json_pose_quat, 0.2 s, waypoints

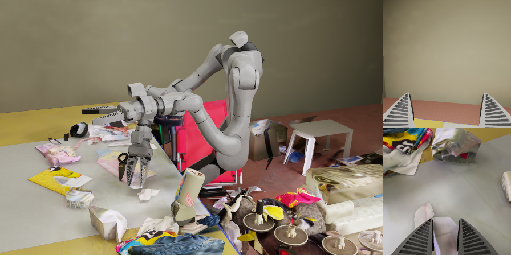R 212 335 57, 16 59 -79, 97 -25 0, 43. L 341 483 398, 90 43 0, 43 -90 0, 119. Base. Camera 89 1745 810, -7 -94 -34, -100 8 0
{"right": {"position": [0.212, 0.335, 0.057], "rotation": [0.198, -0.748, -0.579, -0.257], "gripper": 0.043}, "left": {"position": [0.341, 0.483, 0.398], "rotation": [0.156, -0.689, -0.154, -0.691], "gripper": 0.119}, "base": [0.000, 0.000, 0.000]}

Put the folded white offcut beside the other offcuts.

{"right": {"position": [0.211, 0.339, 0.034], "rotation": [0.198, -0.749, -0.578, -0.256], "gripper": 0.040}, "left": {"rotation": [0.156, -0.690, -0.154, -0.690]}}
